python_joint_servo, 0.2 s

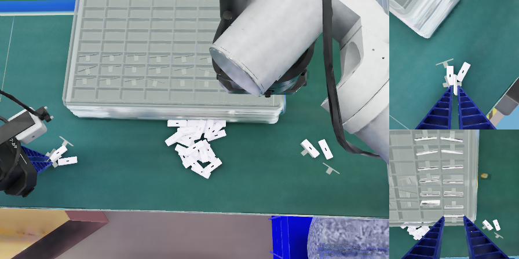R joints -50 -61 39 -107 -65 89 -41, 397 -252 106, 21 0 -98, -1 -100 -1, 35. L joints -42 65 -63 -129 45 63 63, 285 130 26, 23 -29 -93, -78 -63 0, 11. Camera 171 -204 715, 25 9 -97, 3 -100 -8
right.servo_j([-0.880, -1.072, 0.686, -1.866, -1.137, 1.555, -0.707])
right.gripper.move(0.035)
left.servo_j([-0.738, 1.129, -1.105, -2.256, 0.794, 1.100, 1.097])
left.gripper.move(0.011)

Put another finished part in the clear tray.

right.servo_j([-0.871, -1.066, 0.693, -1.860, -1.127, 1.544, -0.710])
right.gripper.move(0.029)
left.servo_j([-0.733, 1.120, -1.112, -2.247, 0.784, 1.096, 1.099])
left.gripper.move(0.010)
